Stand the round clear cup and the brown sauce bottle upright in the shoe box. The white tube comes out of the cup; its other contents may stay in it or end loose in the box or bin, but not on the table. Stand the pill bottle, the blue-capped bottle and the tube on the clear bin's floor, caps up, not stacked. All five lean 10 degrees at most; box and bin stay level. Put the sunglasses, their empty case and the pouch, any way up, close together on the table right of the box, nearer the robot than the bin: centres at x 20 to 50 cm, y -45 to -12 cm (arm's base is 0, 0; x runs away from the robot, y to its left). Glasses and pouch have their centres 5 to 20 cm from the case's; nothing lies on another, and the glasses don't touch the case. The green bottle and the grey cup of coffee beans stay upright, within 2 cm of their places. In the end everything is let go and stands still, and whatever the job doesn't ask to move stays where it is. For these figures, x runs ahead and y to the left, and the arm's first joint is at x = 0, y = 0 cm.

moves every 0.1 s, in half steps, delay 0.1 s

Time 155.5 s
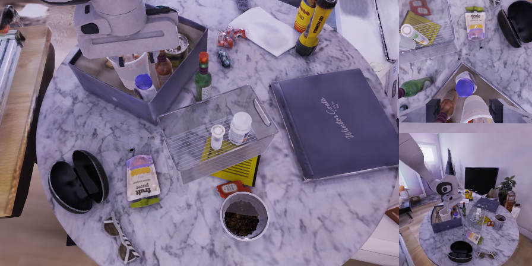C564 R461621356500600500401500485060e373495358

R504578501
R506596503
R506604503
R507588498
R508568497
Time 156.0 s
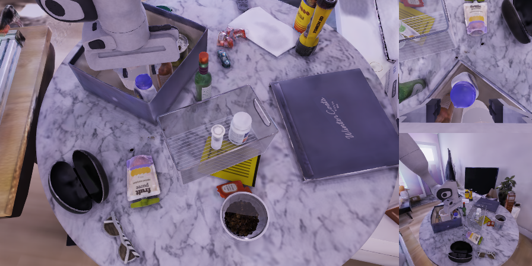C564 R460635357500600499401500486060e380499362

R511542497
R510522498
R508510500
R507506501
R506506500503498500495
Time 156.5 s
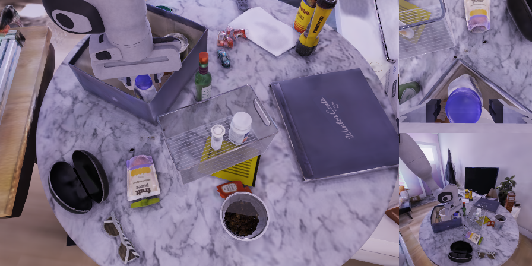C564 R461639356499600498401499486060e385502364

R504508501503498500495
R503508500503498500493
R501508499501500499493
R501506499500500500493
R500502500500500500493
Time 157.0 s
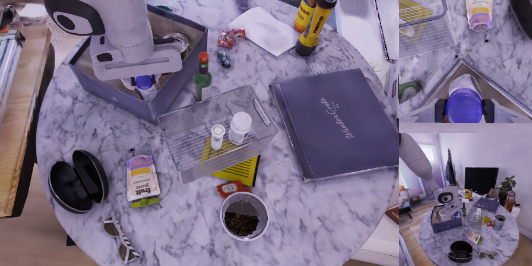C564 R461640356500600500401500485044e386502364

R501502501500500500493
R501500501500500500493
R501500501500500500495
R501500501500500500495
R501500501500500500506
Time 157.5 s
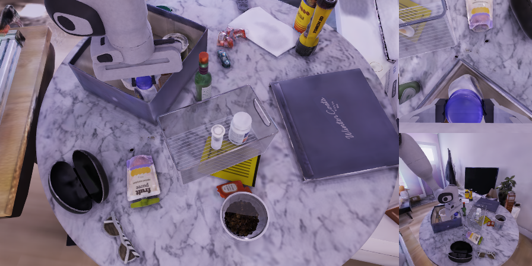C564 R461640356500600500401500485042e385502364

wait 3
R500490503
R499480504
R496448507
R493418510
R489372512
R485334510
R490318496501506501500
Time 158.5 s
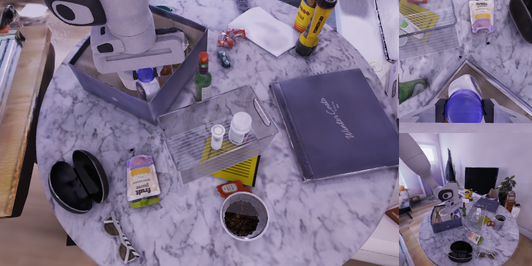C564 R464629358500600499401500483042e380499361

R492316482503508503500
R515342443503514503500
R535368413502520504500
R561408382499524504500
R579440363496528504500
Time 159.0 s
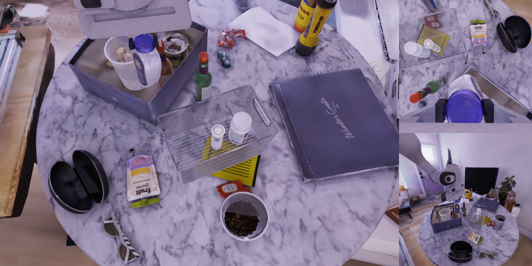C564 R471601349502600502400502491042e369492353

R593478357496528504500
R602508357497526506500
R596542374497522509500
R590564390497520509500
R563588427497514509500
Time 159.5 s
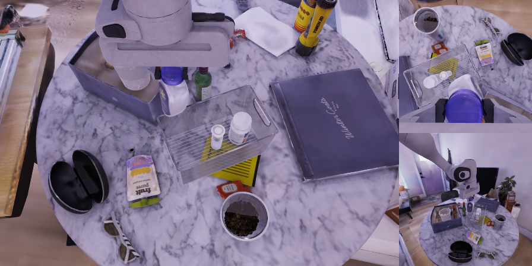C564 R487602324503600501400503508042e381499353

R541602456499508507500
R522612482497502506500
R514616491
R508610494
R507606493
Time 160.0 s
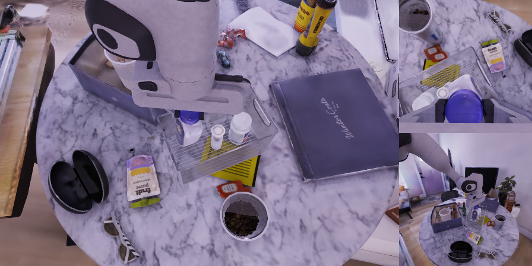C564 R491625320499600500401499510042e397510355

R507582490
R508560488
R508534488
R510518490
R508500491
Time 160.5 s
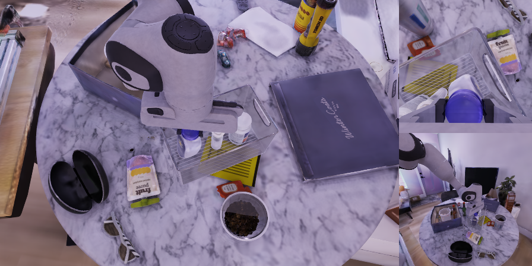C564 R491639320499600500401499510042e404518355

R504500493
R504500493
R504500493
R503500494
R503500494
R501500496
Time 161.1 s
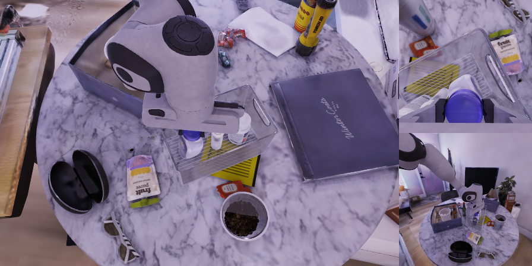C564 R492639319499600500401499511042e405518355

R501500496
R500500497500500500519
R500500497500500500519
R499500499500500500512
R499496501
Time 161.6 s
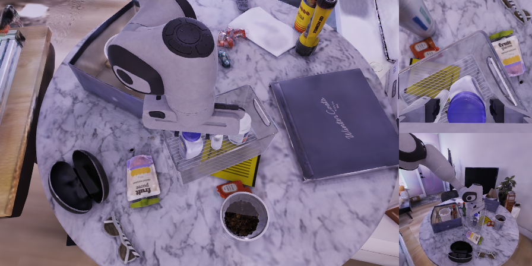C564 R492640318499600499401500511062e405519355

R499494504
R499494504
R499494504
R497494503
R497494503
R497494503
R497494503
R497496503
R496496502
R496498502
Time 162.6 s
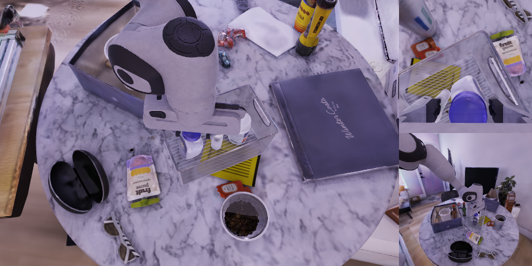C564 R493640319500600499401500511060e405519355

R494500503
R494500503
R493500502
R496500502
R496500502
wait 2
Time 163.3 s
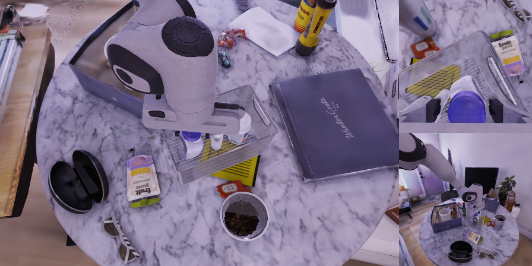C564 R492639319500600500401500511060e404518355

hold
R500490500
R500482500
R499456499
R497434497
R486406495
R471388492
R450376492
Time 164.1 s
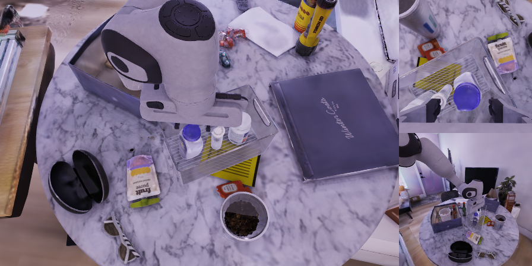C564 R492628319500600501400500510060e398512354

R433370492
R432384494
R433400495
R448430497
R460454496
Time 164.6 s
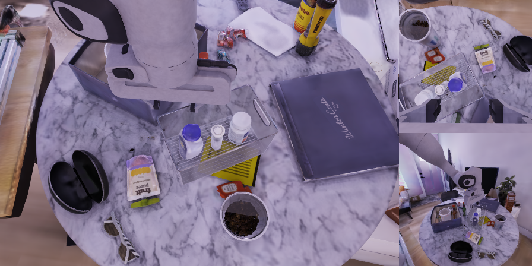C564 R483607319500600501400500510060e385500352

R476478497
R487492493496504502500
R494498492494504503500
R498500490493502502500
R501500490493502502500
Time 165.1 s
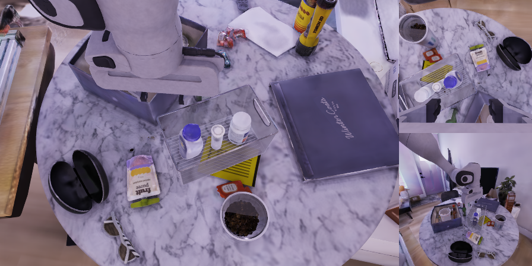C564 R479605319500600503400500510060e380497351

R501498490493502502500
R503498491
R503500494
R504500496
R504500498
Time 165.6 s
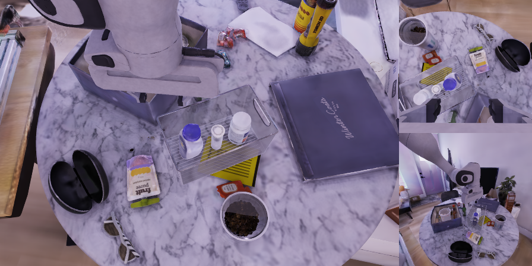C564 R479604318499600500401499511060e380497351

R504500498
R504500498
R504500498
R504500498
R504500498
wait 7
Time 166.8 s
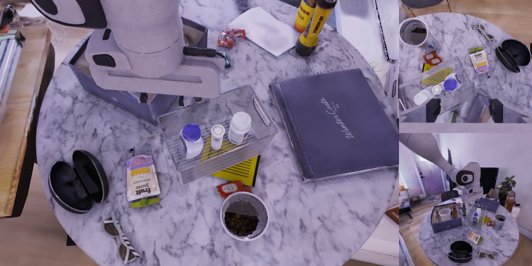C564 R480604318499600499401499511060e380497351

hold
hold
hold
hold
hold
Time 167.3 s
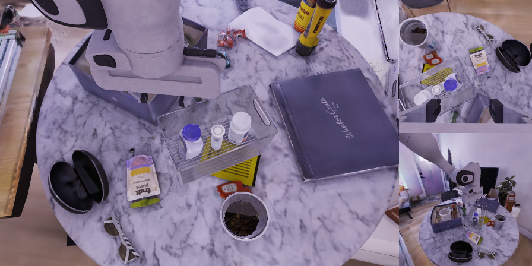C564 R480604318499600499401499511060e380497351

hold
hold
hold
hold
hold
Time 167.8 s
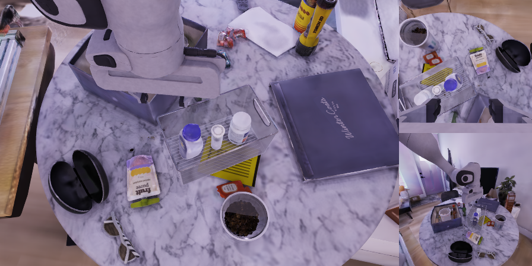C564 R480604318499600499401499511060e380497351

done
